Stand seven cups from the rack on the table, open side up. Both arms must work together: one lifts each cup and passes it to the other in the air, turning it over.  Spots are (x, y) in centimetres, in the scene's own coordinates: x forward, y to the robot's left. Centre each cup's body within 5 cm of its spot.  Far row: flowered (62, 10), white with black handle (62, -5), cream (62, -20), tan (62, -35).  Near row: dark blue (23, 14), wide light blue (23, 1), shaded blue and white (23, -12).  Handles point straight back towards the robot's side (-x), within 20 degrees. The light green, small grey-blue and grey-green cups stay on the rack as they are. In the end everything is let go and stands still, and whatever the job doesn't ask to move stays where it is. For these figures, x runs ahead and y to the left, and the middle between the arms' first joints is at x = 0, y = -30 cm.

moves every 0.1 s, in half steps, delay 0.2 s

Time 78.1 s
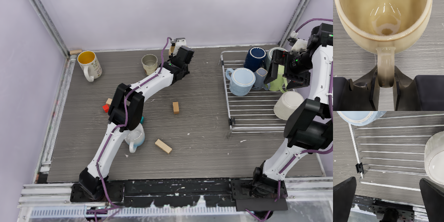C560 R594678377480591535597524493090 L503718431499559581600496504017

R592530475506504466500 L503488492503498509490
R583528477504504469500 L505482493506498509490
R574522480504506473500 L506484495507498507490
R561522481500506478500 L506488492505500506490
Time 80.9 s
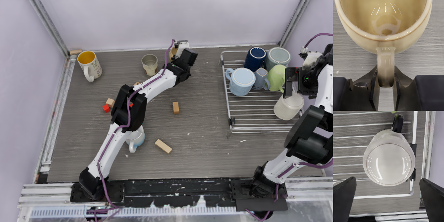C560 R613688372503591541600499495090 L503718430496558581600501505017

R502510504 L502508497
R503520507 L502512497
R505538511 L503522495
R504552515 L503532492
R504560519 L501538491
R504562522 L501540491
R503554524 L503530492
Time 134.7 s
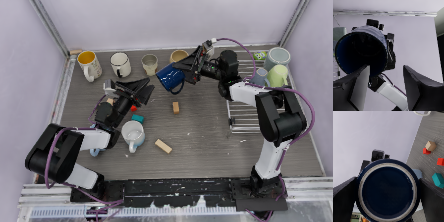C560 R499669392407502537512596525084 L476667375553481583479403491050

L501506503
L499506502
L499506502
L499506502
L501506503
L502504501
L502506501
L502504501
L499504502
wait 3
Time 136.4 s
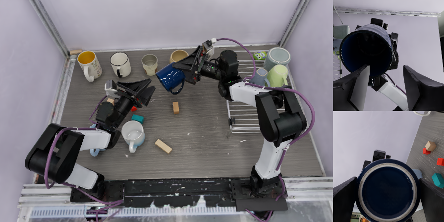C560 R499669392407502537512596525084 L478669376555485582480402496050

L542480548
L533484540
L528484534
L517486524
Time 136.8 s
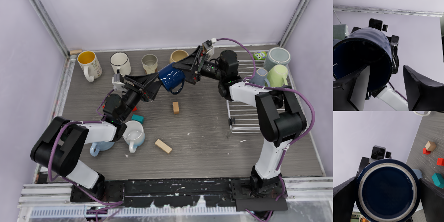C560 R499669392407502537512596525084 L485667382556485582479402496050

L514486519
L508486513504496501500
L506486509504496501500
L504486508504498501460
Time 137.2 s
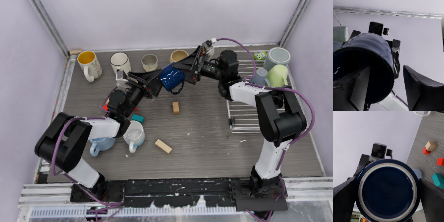C560 R499669392407502537512596525084 L487667384555486582479402497050

L504488508504498501460
L505486506506498502462
L504494505504498501489
L505498503503498502492
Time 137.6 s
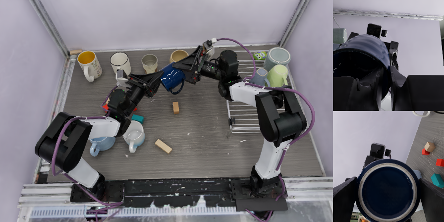C560 R499669392408502538513596526084 L487665385554484583478402496009

R499504497 L506500502503500502492
R498504496 L504500501502500504492
R498504496497498501514
R496504495497498501506
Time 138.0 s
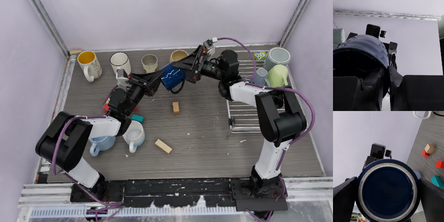C560 R499669392408501539512596527084 L487665385554484583478403495008

R496504495497498501506
R498504496 L496502502500498500494
R498504496 L496502502498500499494
R496504495 L496502502497500498494
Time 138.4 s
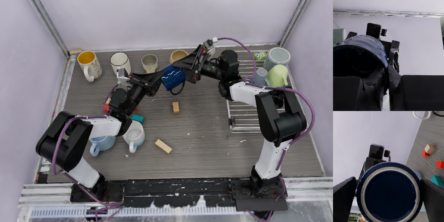C560 R499669392408501539512596526090 L488665385554483582480402493007

R499504497 L477506491
R501502498 L460510480496500502494
R506502502 L439516466494502513494
R511502505 L415520454490504522494
R519500515 L423520460490504525494
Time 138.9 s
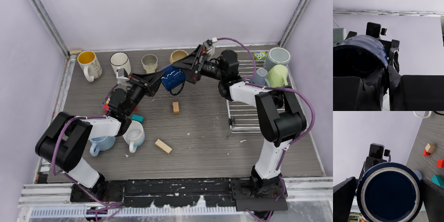C560 R498669391407501536511596525090 L486665383556484581482402494007

R523500520501506498500 L426518459489506531494
R525502524501506498500 L435508450489514534494
R525502527501508498500 L454496450494518527494
R529500529501510498500 L445488446497518529494
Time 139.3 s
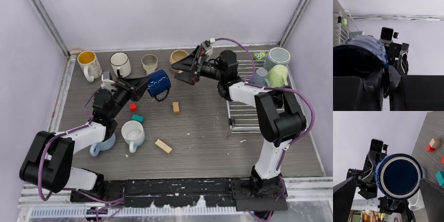C560 R498668390406501534510596525090 L472670380555501583499400503007

R531500533501510498500 L447488447495520533494
R527500531502510497500 L457486456496520527494
R529498532502508497500 L447470457500518529494
R531498533502508497500 L448468452499522533494
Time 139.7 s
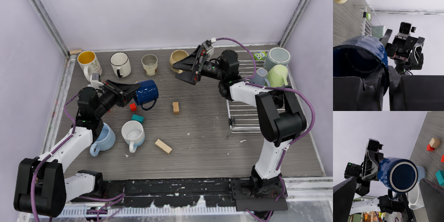C560 R499668390406501534510596525090 L461672374556517581516402510007

R529498532502508497500 L460472456499522526494
R531500533501510496500 L449474453499520530494
R531504533499510497500 L448482448495524533494
R527504531499508497500 L461484451495522525494
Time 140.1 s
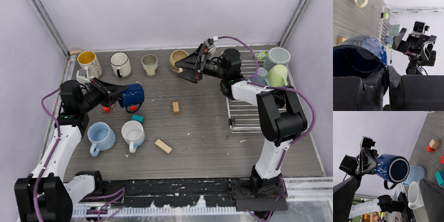C560 R501667391406500534509596526090 L451671371555529578532406513007

R528502534499508497500 L449482453495522528494
R530502535499508497500 L450492449493524532494
R528502534498508496500 L464494454493524524494
R530508535498510496500 L452492453494522527494
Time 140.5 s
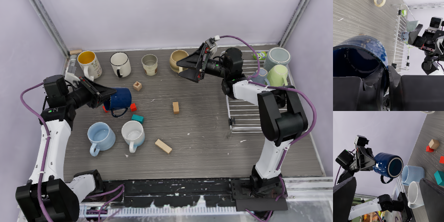C560 R502666392406499533509596527090 L441670366553544573549414516007

R530510535496510495500 L453496448492524529494
R528512534496510495500 L464490456494522520494
R530510535496510495500 L452492457495518525494
R531510536496508495500 L449498453492520529494
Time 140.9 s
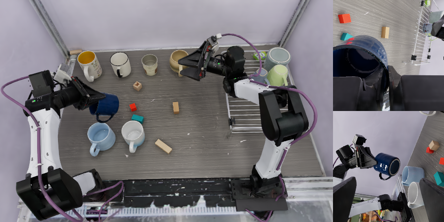C560 R504665393406499534509596527090 L430671362548557567565426517007

R528510534496508495500 L458496462494516523494
R530510535496508495500 L444502464494514527494
R530514535496510495500 L442510461491514530494
R528516534495510497500 L452504467492512526494
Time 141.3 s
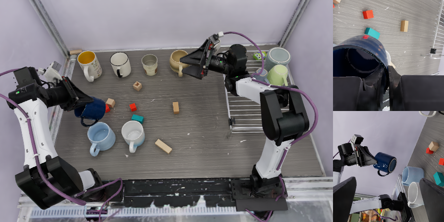C560 R505664394406499534509596528090 L421671358543567561576437515007

R530514535496510495500 L444510469491510530494
R530512535496508495500 L439516468492512533494
R527512535496508495500 L449512472492508526494
R527510535495510497500 L442524475491508530494
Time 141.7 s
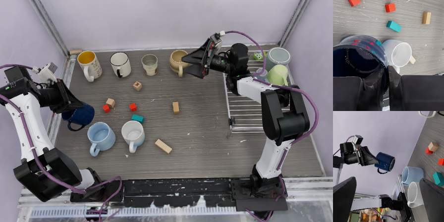C560 R507664394406499534509596528090 L412674354535576555586451513007

R528512534493510495500 L441532477491510535494
R526516532493510495500 L453526480495508528494
R526510532493510495500 L452542482493506532494
R526506532493510495500 L451558483492506536494
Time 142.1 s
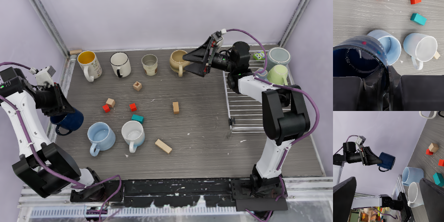C560 R508662395406499534509596528090 L403678351524584549594468510007

R525506531493508495500 L462554489492504529494
R525502531495508497500 L467562492494506534494
R523502530495510497500 L471564500497506539494
R524504529495510497500 L479556503501506534494
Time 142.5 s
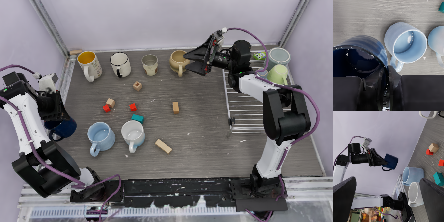C560 R509661396406499533509596528090 L396687348513590542598481509007

R524504529493510495500 L485556504504502527494
R526502530493510495500 L480548511507498522494
R526500530495510497500 L485552511508498517494
R526500530496510495500 L490546510508500513494
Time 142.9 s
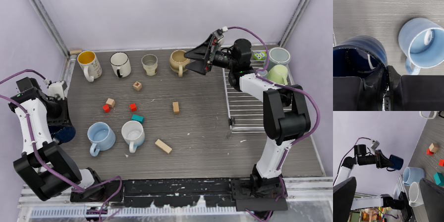C560 R509661396406499533509596527090 L395697347504592538600494505007

R525504527496510495500 L492532512509498511494
R525504527498510496500 L492524512510498510494
R524504526498510496500 L495520511510498507494
R524504526498510496500 L496518509509498504494
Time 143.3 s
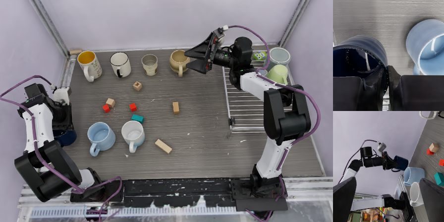C560 R509660397406500534509596526090 L394705346500593537600498504007

R524504526498510496500 L499516509508498503494
R524502526498510496500 L500516507508498503494
R523502523499508497500 L500518507508498503494
R515504517499506497500 L499520504506496502494
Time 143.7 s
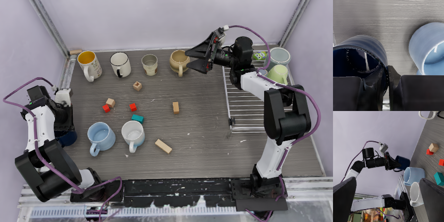C560 R511660398406500535510596525090 L393707347499592538600500503007

R504506508 L499514504506496502494
R499508504 L501508506506496502494
R499506504 L501504506
R499506504 L502504504
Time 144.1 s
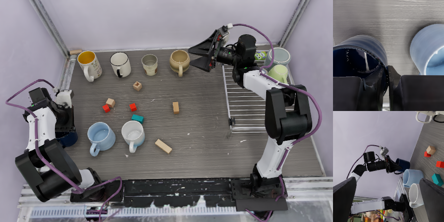C560 R513660400407501537511596524090 L393709347499592539600500503007

R499504504 L503504502
R498504503 L503504502
R499504502
R499504502
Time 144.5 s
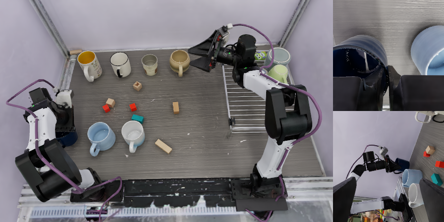C560 R513660400407501537511596525090 L393710347498592539600500503007

R499504502 L501494503
R499504502 L499494502
hold
R499504502
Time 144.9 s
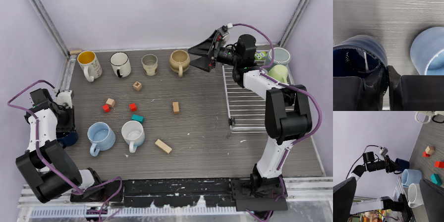C560 R513660400407501537511596525090 L393710348498591541600501505007

R499504502
hold
hold
hold
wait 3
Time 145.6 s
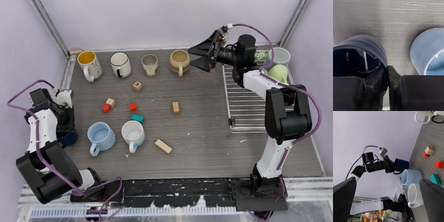C560 R513660400407502537512596525090 L393710348497591541600501505007

hold
L501506498507502497494
L503512499515502496494
L506518499515502496494
L502516504514502497494
L499514512512504501494
L499516516512504501494
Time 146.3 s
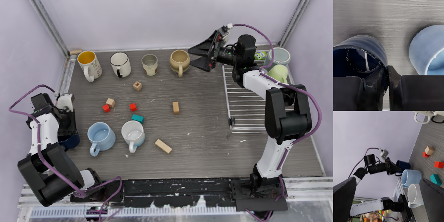C560 R513660400407502537512596525090 L395713345499590543600498506007

L499514512509504501494
L499512512507504500494
L498506513507504500494
L499502512507504500494
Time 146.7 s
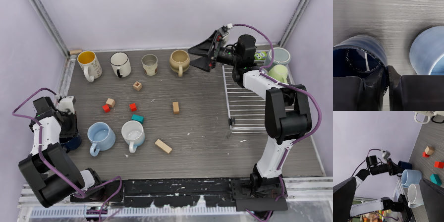C560 R513660400407502537512596525090 L395716346499590544600499506007

L500502510506504499494
L500502507506504499494
L502500508506504499494
L502500508506504499494
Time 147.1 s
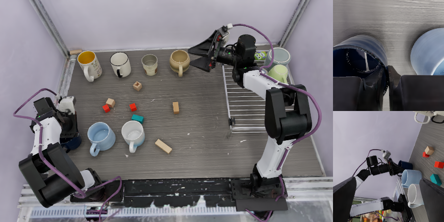C560 R513660400407502537512596525090 L394717346498589545600499506007

L501500506504504498536
L501500503503504499536
L502500501501502498531
L504502498
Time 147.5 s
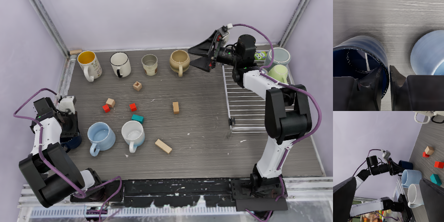C560 R513660400407502537512596525090 L394716348498588548600500504040

L505504493
L505504493
L502504494
L504492491
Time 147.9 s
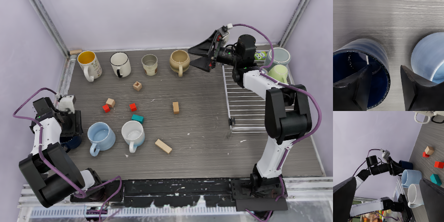C560 R513660400407502537512596525090 L394716348499587549600499504042

L503478488
L502450482496500499500
L501418481497502501500
L502400487493512503500
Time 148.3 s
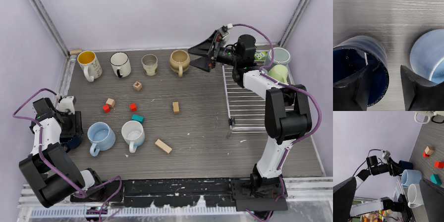C560 R513660400407502537512596525090 L395716346500589546600498504042

L508406481485522504500
L527432485474532502500
L543456486466536501500
L552470494462540503500
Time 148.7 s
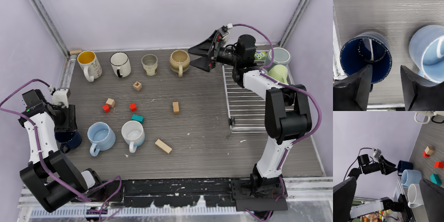C560 R513660400407502537512596525090 L393700347500589546600501498042

L548470497461538507500
L530464491467530509540
L515462486474524509540
L502474479480514508535
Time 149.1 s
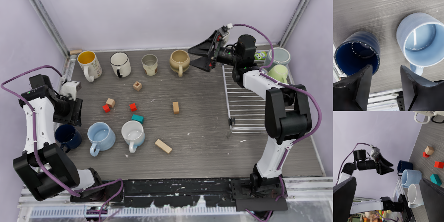C560 R513660400407502537512596525090 L402695349508594532597499477054

L499484480486508507509
L500494483488504507506
L498494489491504506500
L497494493494502505500
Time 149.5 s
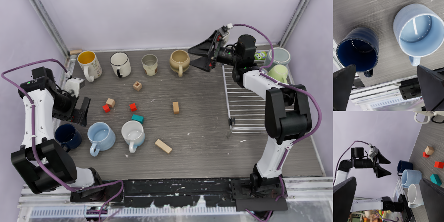C560 R513660400407502537512596525090 L402693348509596526596499472089

L498494496494502505500
L497494498497502505500
L498496499
hold
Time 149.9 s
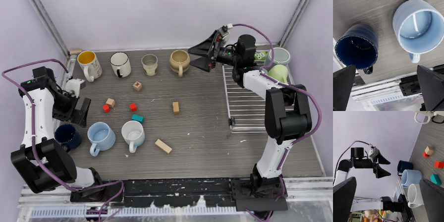C560 R513660400407502537512596525090 L402692347508597524596500471089

hold
hold
hold
hold
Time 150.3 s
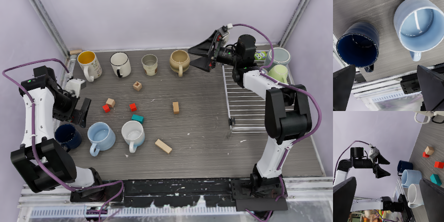C560 R513660400407502537512596525090 L402692347507597523596501471089

hold
hold
hold
hold
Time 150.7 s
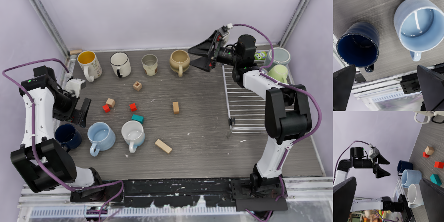C560 R513660400407502537512596525090 L402692347506597523596501471089

hold
hold
hold
hold
